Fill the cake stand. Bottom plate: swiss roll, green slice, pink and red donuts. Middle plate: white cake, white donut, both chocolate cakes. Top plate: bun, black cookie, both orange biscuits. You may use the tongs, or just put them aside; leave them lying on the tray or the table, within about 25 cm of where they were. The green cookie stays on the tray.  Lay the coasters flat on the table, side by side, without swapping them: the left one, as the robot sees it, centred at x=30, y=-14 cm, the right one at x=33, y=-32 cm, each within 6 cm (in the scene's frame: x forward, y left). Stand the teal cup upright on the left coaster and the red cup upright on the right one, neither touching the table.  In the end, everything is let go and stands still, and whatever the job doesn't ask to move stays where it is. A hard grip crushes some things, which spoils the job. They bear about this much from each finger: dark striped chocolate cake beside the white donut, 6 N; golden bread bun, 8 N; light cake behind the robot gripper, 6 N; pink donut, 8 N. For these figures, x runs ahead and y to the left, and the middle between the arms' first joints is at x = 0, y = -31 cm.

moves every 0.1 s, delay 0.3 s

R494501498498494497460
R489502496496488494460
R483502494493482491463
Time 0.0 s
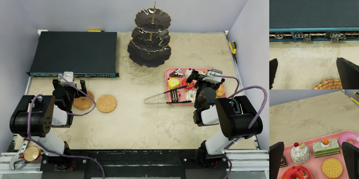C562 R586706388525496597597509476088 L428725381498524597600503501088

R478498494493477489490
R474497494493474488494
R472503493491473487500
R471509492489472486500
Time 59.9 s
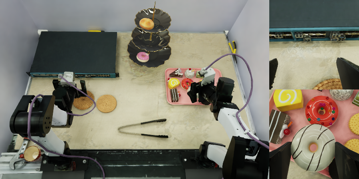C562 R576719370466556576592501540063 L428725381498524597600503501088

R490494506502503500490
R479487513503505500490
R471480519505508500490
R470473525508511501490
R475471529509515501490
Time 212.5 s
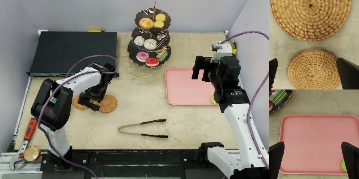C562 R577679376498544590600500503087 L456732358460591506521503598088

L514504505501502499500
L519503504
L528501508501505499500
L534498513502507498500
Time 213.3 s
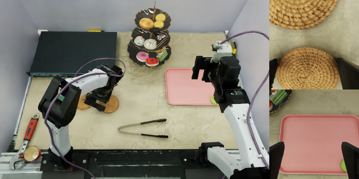C562 R577679376498544590600500503087 L463736360460591510527502596088

L537497511499510498500
L536498510499511499500
L537497510498511499500
L537497509498512499500
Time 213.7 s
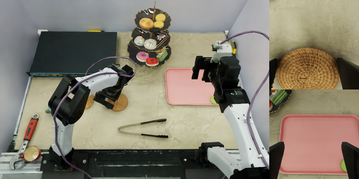C562 R577679376498544590600500503087 L474737363461591515536500593089

L537498509498512499500
L536498508498512499500
L536498507498511499500
L535498506498510499500
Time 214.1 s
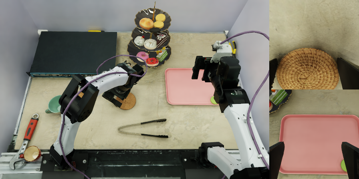C562 R577679376498544590600500503087 L485736366463591519545500589089

L530498504498508499500
L524498502498506499500
L512494501498504499500
L505489502498503499500
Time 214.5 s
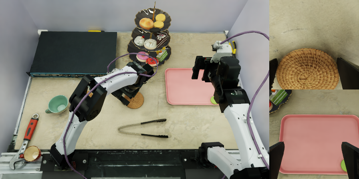C562 R577679376498544590600500503087 L496737369465591522553500585089

L500480503
L499473505
L498465506
L497459504
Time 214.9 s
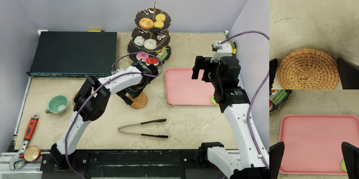C562 R577679376498544590600500503087 L499736369465591523556501583089

L497466504
L497475502
L497484501
L498486501
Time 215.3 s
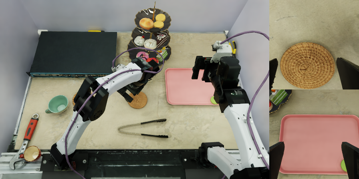C562 R577679376498544590600500503087 L499729370465591523557501582089

L500487503
L501487504501500497500
L502487504501500497500
L502489503501500497500
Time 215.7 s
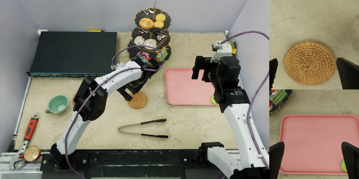C562 R577679376498544590600500503087 L498727370464591522557503582089

L502492500
L502495499
L502496499
L501497499
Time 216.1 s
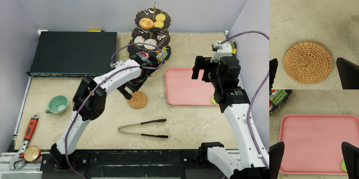C562 R577679376498544590600500503087 L498725371465591522557502582089

hold
hold
hold
hold
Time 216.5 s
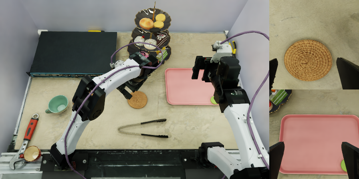C562 R577679376498544590600500503087 L498724371466592522557501582089

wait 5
L488500501500502500477
L476498502500504500477
L463496503500506500483
L459493509501507499500
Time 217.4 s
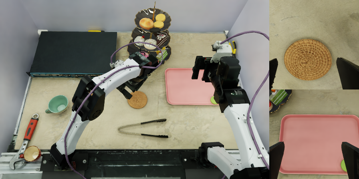C562 R577679376498544590600500503087 L498724371467592522557501582086

L459493512502508498500
L461496511502509498500
L462499510502510499500
L462500510502511499500
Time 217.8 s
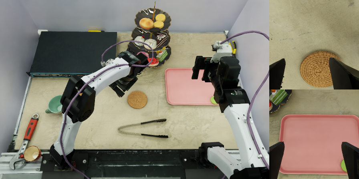C562 R577679376498544590600500503087 L486721370467592522559503580065

L463499511502511499500
L462499511501511499500
L462499511501511499500
L462500510501512500500
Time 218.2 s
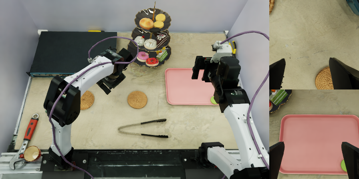C562 R577679376498544590600500503087 L472719371469592524564502577065

L462500510501512500500
L462499510501512499500
L462499511501512499500
L461499510501512499500
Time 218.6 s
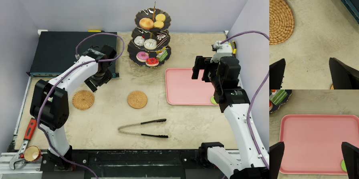C562 R577679376498544590600500503087 L458716372470592525569502572065

L461500510501512500500
L464500510501512500500
L475502510502510500500
L480505510502510499500
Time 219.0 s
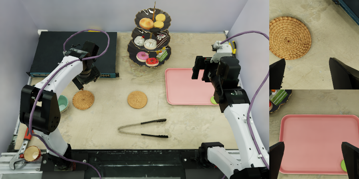C562 R577679376498544590600500503087 L444714373473592527574502567065

L484508509502509499500
L484509510502508499500
L484508510502506499500
L491506510503505499500
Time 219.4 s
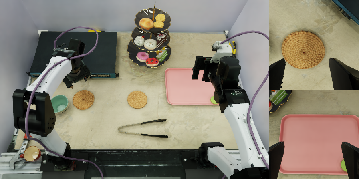C562 R577679376498544590600500503087 L435713374475592529579502562065

L497509510503504499500
L500511509503503499500
L499513509503503499500
L499514509503502499500
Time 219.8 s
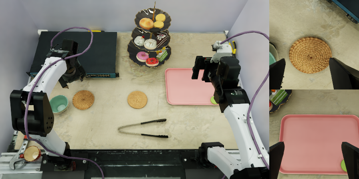C562 R577679376498544590600500503087 L430714374477593529581502558065

L498515509503501499500
L498513510503501500500
L499511510503501500500
L499509510503501500500
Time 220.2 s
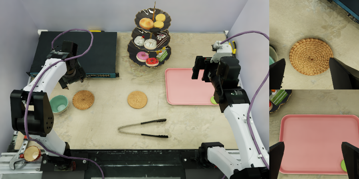C562 R577679376498544590600500503087 L430716374477593529582502557065

L499508509
L499508508
L499508508
L499508508
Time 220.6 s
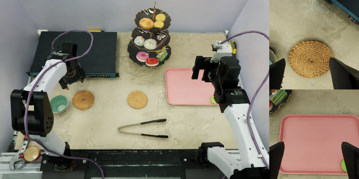C562 R577679376498544590600500503087 L430718374477593530583502556065

L499507507
L500507505
L500506503
L501506500
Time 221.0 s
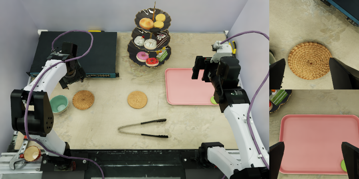C562 R577679376498544590600500503087 L430718375478592532583501556065

L501505499
L501503498
hold
hold
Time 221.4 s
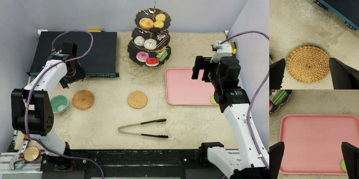C562 R577679376498544590600500503087 L429719377478592533583500556065

hold
L498509500499498499485
L496517501499496499485
L496528502500496500489
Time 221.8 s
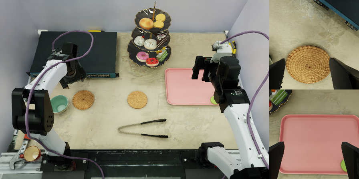C562 R577679376498544590600500503087 L429719377478592532583500556065

L496533503501496500500
L498531505502497500500
L498526508504497500500
L499518510505497500500
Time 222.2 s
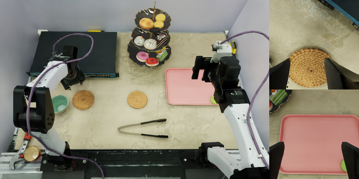C562 R577679376498544590600500503087 L429725375477593529582502557051

L498513509505497500500
L498509509504497500500
L498507508504497500500
L500505503503497500500
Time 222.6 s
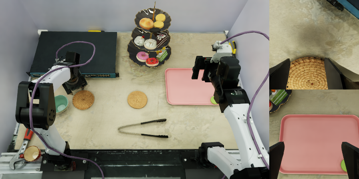C562 R577679376498544590600500503087 L429735375477593528582502557051

L502502499502498500500
L507501494
L511501488
L518501483
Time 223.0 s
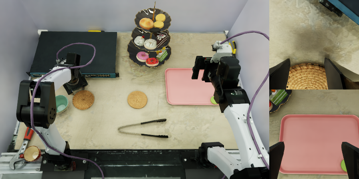C562 R577679376498544590600500503087 L429737376478593530582501557051

L526501478
L527501474498495500500
L524501472498491500500
L514501473498484500500
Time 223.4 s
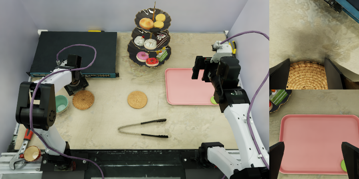C562 R577679376498544590600500503087 L431737375477592533581499558051

L507500474497480500500
L502501474496477499500
L500501473496476500500
L500501471495476500500
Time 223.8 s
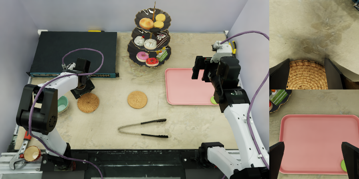C562 R577679376498544590600500503087 L438737371475591534578498562051

L501501469494476500500
L502501468494476500500
L503501468494476500500
L504501468493476501500
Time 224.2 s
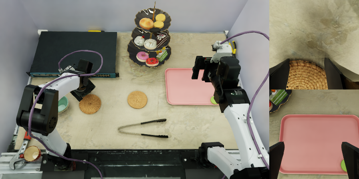C562 R577679376498544590600500503087 L439736369470591530564495577051

L505501469493476501500
L507501469493476500500
L508501472493476500500
L515501480494481501500
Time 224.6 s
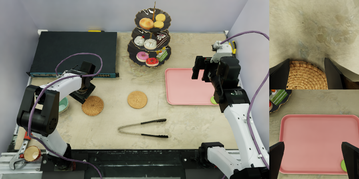C562 R577679376498544590600500503087 L440736365466591524546494588050

L522501487494486501500
L524501492495492501500
L521500495496494500500
L511495496497495500500
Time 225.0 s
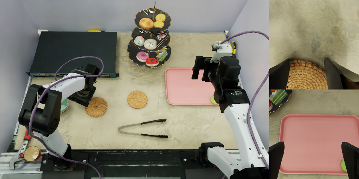C562 R577679376498544590600500503087 L443736361462591515529496596050

L504490497497496499500
L499482497498497499500
L497473498
L495463499
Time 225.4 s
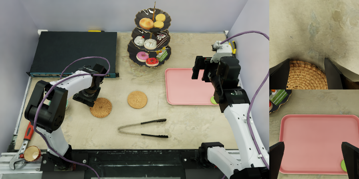C562 R577679376498544590600500503087 L448737360461591511526499597050

L493455500
L493460499
L494469496
L495480493
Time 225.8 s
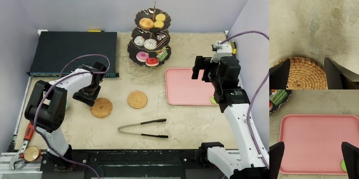C562 R577679376498544590600500503087 L448733360462592509525500597050

L496485494
L497485496
L497486497
L498486498
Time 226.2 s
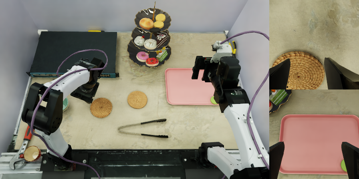C562 R577679376498544590600500503087 L447728361462592509524500597050

L498489500
L499494500
hold
L499502500
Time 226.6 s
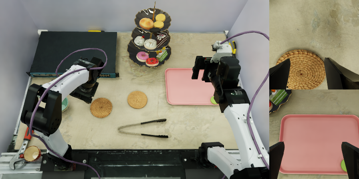C562 R577679376498544590600500503087 L447725360462592509524500597050

L499502501
L500502501
L499502501
L499502501
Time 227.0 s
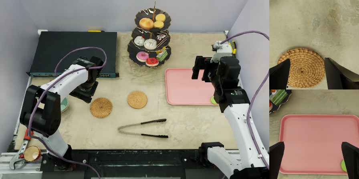C562 R577679376498544590600500503087 L447724360462592509524500597050

L499502501
L500502501
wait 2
L494499500498506500486
L489497498495512500486
L484495497493518499489
L483492496492523498500
L484490495492526497500
L486488494491527495500
